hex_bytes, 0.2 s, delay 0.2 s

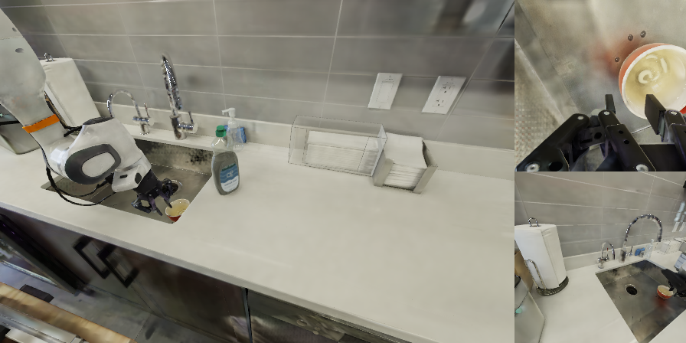R -338 550 504, 18 98 2, 62 -13 77, 36. Camera 482, -1 61 79, 100 2 0

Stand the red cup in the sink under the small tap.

80B801806800800800970
